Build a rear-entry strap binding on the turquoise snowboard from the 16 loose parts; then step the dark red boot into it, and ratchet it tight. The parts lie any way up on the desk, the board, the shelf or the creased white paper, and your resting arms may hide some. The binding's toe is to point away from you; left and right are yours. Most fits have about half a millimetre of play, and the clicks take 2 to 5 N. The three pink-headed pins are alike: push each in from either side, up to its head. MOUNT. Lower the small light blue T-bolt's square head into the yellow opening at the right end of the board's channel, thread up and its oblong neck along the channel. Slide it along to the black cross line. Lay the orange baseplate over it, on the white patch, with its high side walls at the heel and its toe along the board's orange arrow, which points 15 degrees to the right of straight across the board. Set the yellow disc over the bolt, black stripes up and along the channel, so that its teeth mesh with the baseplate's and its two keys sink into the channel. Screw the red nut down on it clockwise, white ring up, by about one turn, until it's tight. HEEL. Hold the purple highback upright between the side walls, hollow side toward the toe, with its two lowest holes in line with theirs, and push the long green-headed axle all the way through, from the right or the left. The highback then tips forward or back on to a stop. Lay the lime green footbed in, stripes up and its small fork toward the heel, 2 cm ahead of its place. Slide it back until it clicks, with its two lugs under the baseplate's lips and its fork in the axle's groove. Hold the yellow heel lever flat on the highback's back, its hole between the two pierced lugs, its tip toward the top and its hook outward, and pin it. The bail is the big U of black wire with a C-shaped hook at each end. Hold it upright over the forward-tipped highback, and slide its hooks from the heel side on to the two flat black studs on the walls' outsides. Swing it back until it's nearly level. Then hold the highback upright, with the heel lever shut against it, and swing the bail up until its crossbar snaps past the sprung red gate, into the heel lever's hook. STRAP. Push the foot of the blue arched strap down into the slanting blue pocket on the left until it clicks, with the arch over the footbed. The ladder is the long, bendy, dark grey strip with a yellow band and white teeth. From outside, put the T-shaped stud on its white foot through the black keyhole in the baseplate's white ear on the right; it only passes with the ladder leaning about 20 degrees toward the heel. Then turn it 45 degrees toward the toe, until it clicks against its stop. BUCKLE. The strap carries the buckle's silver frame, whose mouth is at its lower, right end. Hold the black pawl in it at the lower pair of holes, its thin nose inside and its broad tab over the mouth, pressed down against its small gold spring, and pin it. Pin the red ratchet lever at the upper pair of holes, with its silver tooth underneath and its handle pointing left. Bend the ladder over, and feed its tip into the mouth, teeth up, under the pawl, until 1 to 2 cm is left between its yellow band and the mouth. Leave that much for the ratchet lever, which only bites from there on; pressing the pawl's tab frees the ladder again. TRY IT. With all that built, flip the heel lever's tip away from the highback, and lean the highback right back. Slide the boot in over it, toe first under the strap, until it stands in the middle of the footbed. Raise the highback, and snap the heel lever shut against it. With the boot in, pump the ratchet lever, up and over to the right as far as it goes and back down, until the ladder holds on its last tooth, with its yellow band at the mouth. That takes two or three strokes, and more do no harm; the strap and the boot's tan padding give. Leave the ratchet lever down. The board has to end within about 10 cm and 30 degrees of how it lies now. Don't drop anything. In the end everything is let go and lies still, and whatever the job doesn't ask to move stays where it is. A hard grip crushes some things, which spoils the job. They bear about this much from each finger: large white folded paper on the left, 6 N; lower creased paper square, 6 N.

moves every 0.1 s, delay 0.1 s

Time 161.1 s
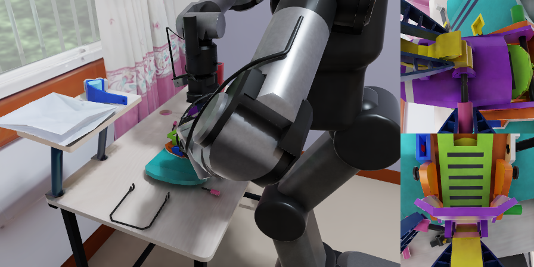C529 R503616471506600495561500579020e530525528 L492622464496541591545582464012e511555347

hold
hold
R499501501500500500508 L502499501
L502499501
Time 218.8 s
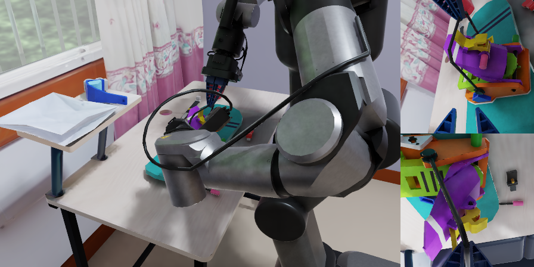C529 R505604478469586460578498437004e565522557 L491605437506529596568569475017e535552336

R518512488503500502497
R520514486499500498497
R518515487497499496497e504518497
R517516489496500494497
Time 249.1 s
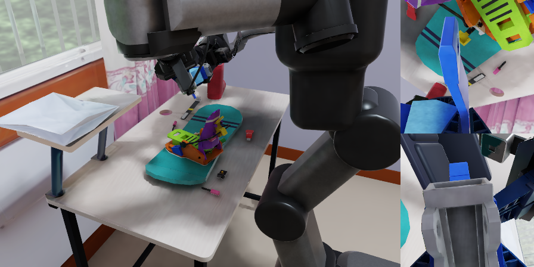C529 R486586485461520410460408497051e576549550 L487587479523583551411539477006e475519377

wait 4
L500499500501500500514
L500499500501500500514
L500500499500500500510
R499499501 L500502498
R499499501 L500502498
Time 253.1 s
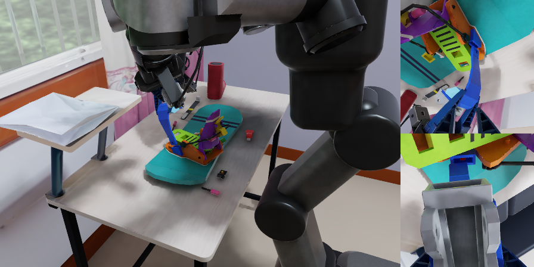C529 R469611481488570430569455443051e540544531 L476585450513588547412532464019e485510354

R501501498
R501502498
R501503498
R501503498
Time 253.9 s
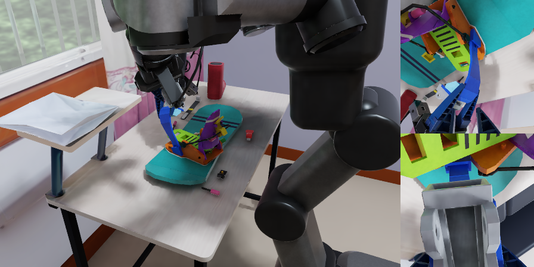C529 R471613480490570429567452444051e540545529 L476585450513588547412532464019e485510354

R502504499
R502505499
R503505498
R502504499
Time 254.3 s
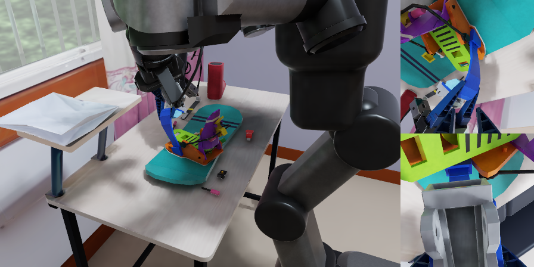C529 R471615480490569429567452444050e540546529 L476585450513588547412532464019e485510354

R502504499
R503505498
R503505498
R502504499
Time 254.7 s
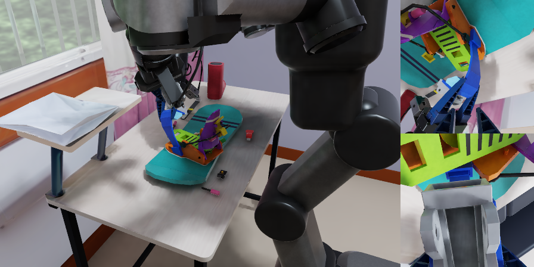C529 R471616480490569429567452444050e540547529 L476585450513588547412532464019e485510354

R500500500
hold
hold
hold
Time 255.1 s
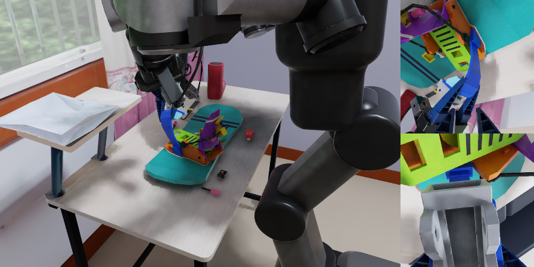C529 R471616480490569429567452444050e540547528 L476585450513588547412532464019e485510354

hold
R500500500500500500514
R500500500500500500509
R500500500500500500506
hold
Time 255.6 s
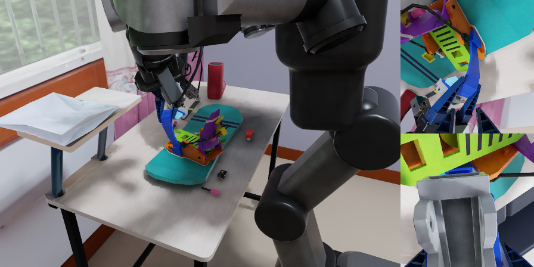C529 R471616479490569429567452444059e540547528 L476585450513588547412532464019e485510354

hold
hold
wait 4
R501497504 L506508498501503501516
R501493508 L511516497501507503516
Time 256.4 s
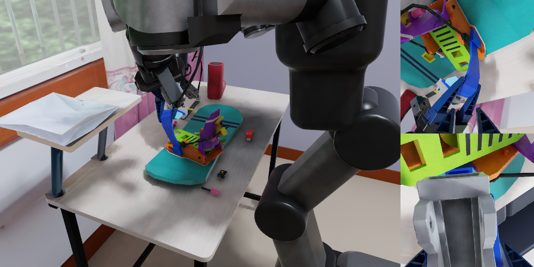C529 R471616480490570429567452444059e540546529 L476586451512587547412532465022e486510354

R502484516 L523533492501514505508
R503477522 L532543490502519507500
R506470532501504500500 L540552487502521507500
R511465538501506499500 L541554488502523508500
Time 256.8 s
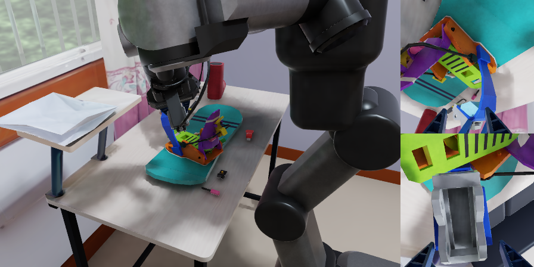C529 R473611485491570429567451444059e542544533 L483597449513587547404524483034e487514352

R517462544501507499500 L543556488502523508500
R519461546502508499500 L543554488503523508500e510538497
R519462545502508499500e534486527 L541552488503522507500e512537497
R519464543502508499500e530487521 L536549489503519506500
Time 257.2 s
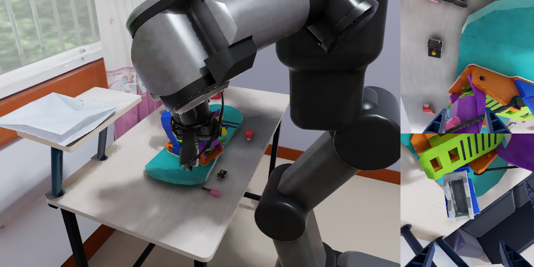C529 R480593505484572432558451435059e555536548 L501621444518587546403507523034e489528352

R513473531501506499500 L527536491502514504500
R509482521500504499500 L520525493501509503500
R504492509 L509512496500504502500
R502498504 L505504497
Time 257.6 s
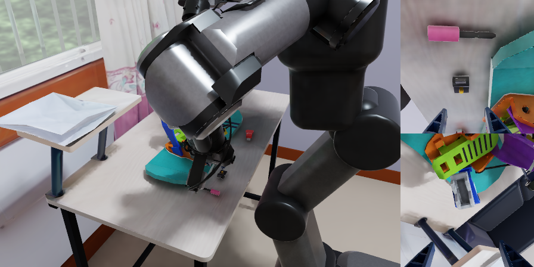C529 R485583516480573434553451430059e564532554 L510634441520587546409499541034e492537352

hold
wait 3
L503509504
L505518509
L507525512500501499500
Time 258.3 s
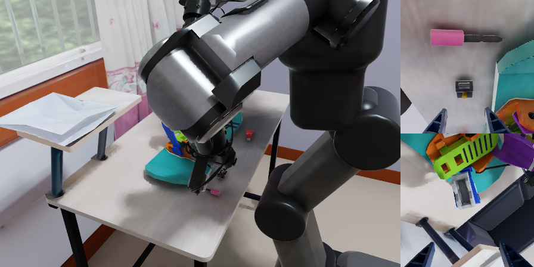C529 R486583517480573434552451430059e564531554 L511637442520587545409499541034e492540353

L507527512
L505520509
L504512505
L502506502499500500467
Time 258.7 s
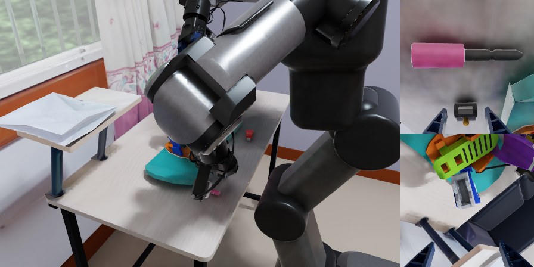C529 R486583516480572434552451430059e564531554 L513646447521587545409500542034e493548358

L501502500499500500467
L500501499500500500481
L500501499500501500482
L500501499500500500482
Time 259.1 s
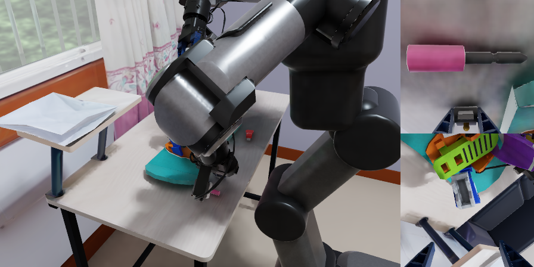C529 R486583516480572434552451430059e564531554 L513646447521587545409500542020e493549359

hold
hold
hold
hold
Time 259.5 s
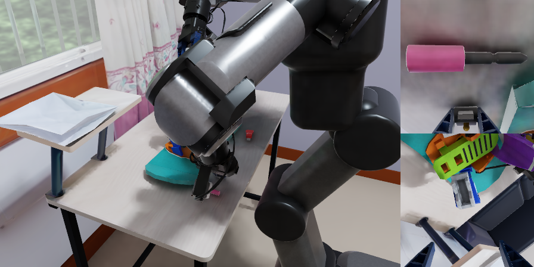C529 R486583516480572434552451430059e564532554 L513646447521587545409500542020e493549359

R499495495494501501475 L500496499
R499491490488503501475 L500491499
R499486484478506501487 L492478497503497499490
R499480478469507502500 L485467495505493499490
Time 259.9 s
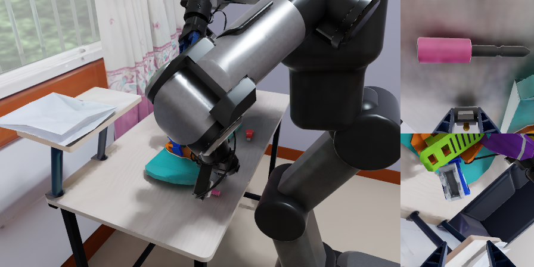C529 R485579513477562425551443436035e566534554 L514644447521586545409501541020e493546357

R499480476465507502500 L471457489508486497490
R499479475463506501500 L465450485512481494490
R499479476463505500500 L466457483510484494490
R499490487479502500500e500527483 L475470488507488496490
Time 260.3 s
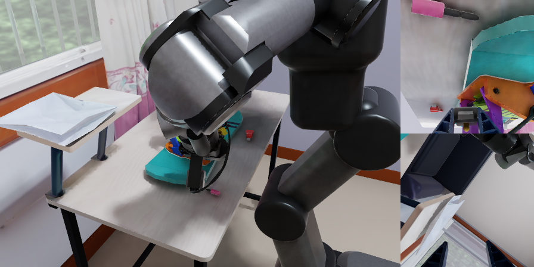C529 R485569503468517407550419468035e568547549 L502626443516578560402504522020e495532347

R500490486480502500500e499526480 L467464486510484494490
R498484486478502500500 L461452481514481490490
R500492487482500499500 L448439477518476487490e588535455
R498495495491501500500 L437425470523472485490e597549464
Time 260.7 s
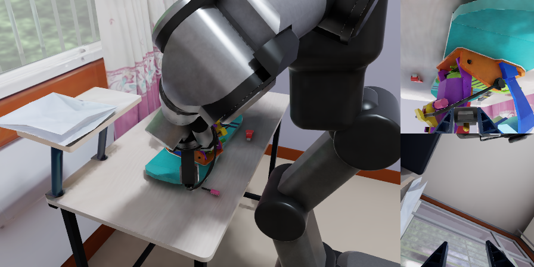C529 R485563497466488407550414493035e568557542 L494615441513570570401510508020e501527340

R499500498 L425414458526468483490e591543472
L423410456527466481490e580539482
L429412459528467480490e565535492
L456429489528471480490e549537504
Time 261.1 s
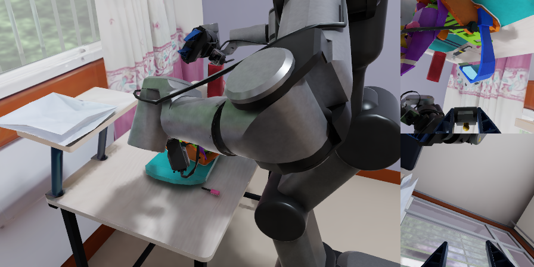C529 R484563496466483408550413497035e568558540 L478592438505549587406532487019e520540334

L487457525523480484490e529535513
L513473555521489485490
L519479564521490485490
L523480567521492485490
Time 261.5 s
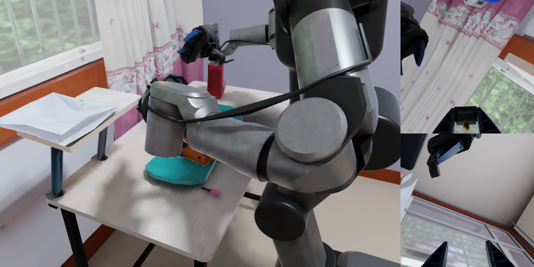C529 R484563496465483408550413497035e568559540 L472575449487519597424562478019e533555339

L524479567522494485490
L522479564522495485490e516545549
L521480561521496485490e522543558
L514485545515497490490
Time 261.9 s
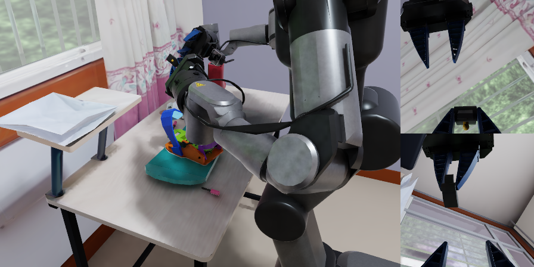C529 R484563496465483408550413497035e568559540 L482567476478493597443582493019e538570354

L510490530510499493490
L503496514505499497490
L501499505
hold
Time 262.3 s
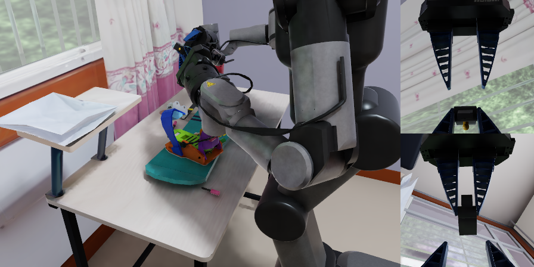C529 R484563496465483408550413497035e568559540 L485563487475483595450587503019e543578366

hold
hold
R497498493501499500500
R494496485
R492495479
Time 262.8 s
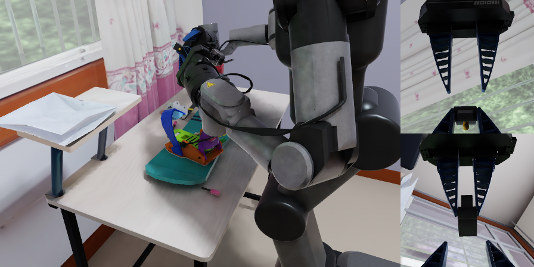C529 R483562494465483408550413497035e567559539 L485564487475483595450587503019e543578366

R492495477501498500500
R495497482
R497497488
R499499494501500500466
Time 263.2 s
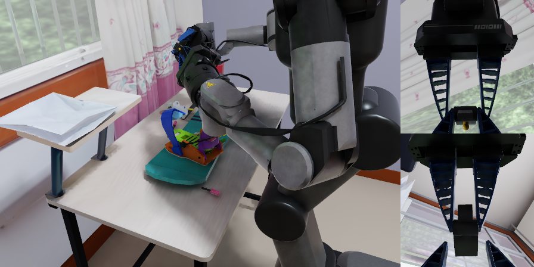C529 R480560487467484407550414497035e566559538 L485564487475483595450587503019e543578366

R500500497501500500466
R501501500500500499481
R502500500500499499482
R502500500500499500482
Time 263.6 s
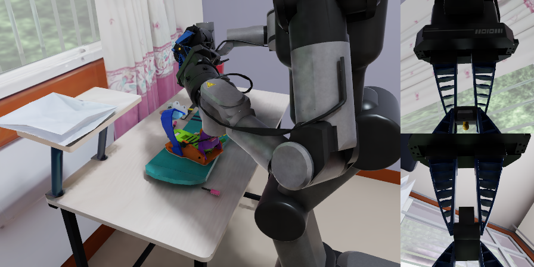C529 R480560486466485407550414496019e566560538 L485564487475483595450587503019e543578366

R501500500500499500482
hold
hold
hold
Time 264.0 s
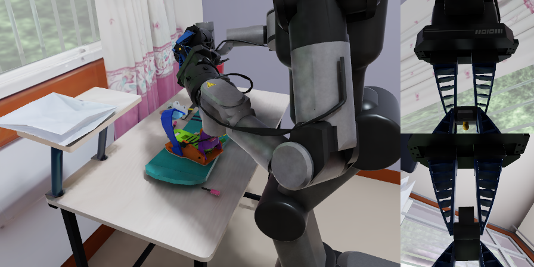C529 R480560486467485407550413496019e566560538 L486564487475483595450587503019e543578366

hold
L499500499500500500514
L499500499500500500514
L499500499500500500511
L502499501
L502499501
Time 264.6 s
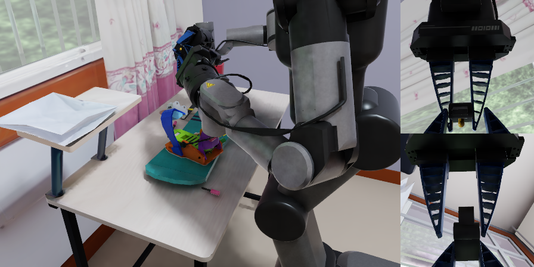C529 R480560486468485407550414497019e566559538 L485564486475483595450587502032e544578366

L502499500
L502499500
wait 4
R501504501505501506490 L502501495
R501507502509501512490 L503502490
R502512505516499523490 L503506479499499500500
R503518507523498532490 L504507471498499500500
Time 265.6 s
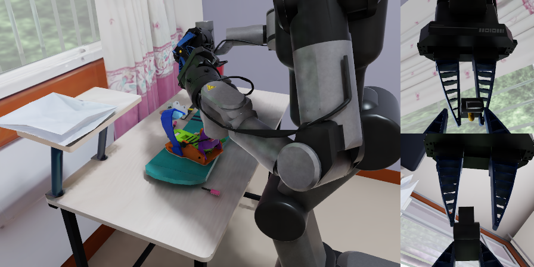C529 R481563486469490406562423487019e565559538 L487564484476483595450587503032e545576363

R502519507525496535490 L499522465487499499494
R503520508525494537490 L494534464478498498494
R502519509524491538490e487493498 L498546464468499499500e406417425
R502520509524489537490e488494498 L504553465462501499500e353376453
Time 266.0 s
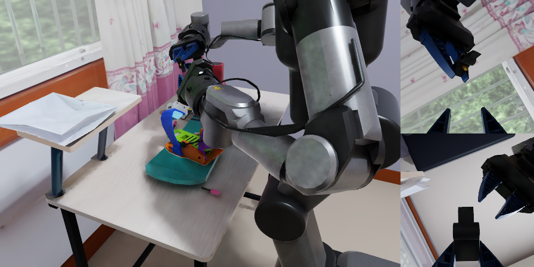C529 R482571488474509404590467473019e561556539 L485573471473500596453587487027e544568349

R501517508522487537490 L514571456453502497500e369380485
R503519508522484537490 L514577440447501500500e406400508
R503520508521481536490 L515579431446500500500e437431519
R503521508521480535490 L521575433449502499500e455463527
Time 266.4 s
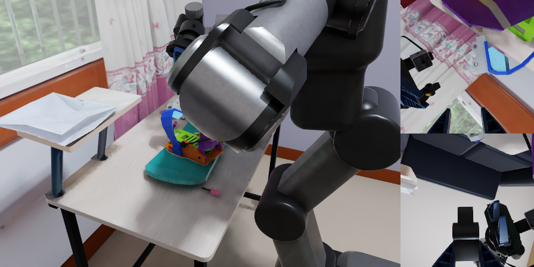C529 R483581492483534408593536496019e555552539 L492595459477548584454571447027e501534342

R503520507519477534490 L528566443456506497500e456482541
R504521507519474533490 L528554459466507496500
R503521507518473532490 L524548466472508497500
R504520507517471531490 L522548467474508497500
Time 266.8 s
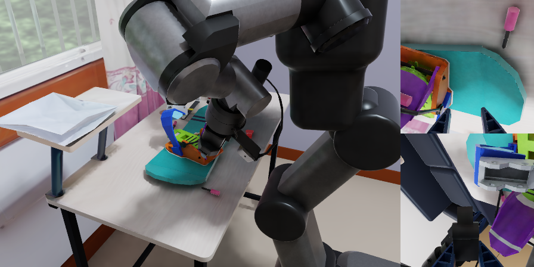C529 R485591496492555417556572541019e551548538 L503622436484589543451530418027e485527358

R504520507515468529490 L515536476481506498500
R504521507515466528490 L510523485488505499500
R504521507514465525490 L504511493494502500500
R504521506513463524490 L500503499
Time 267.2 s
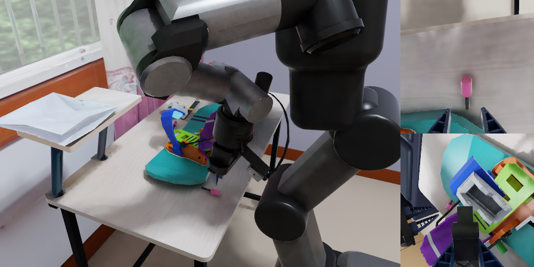C529 R486599499500570428503572570019e548546537 L509635426489597521446512417027e478531373

R504520506511463522490
R504519506510464519490 L498500501
R503514505508473513490
R502509502505482508490
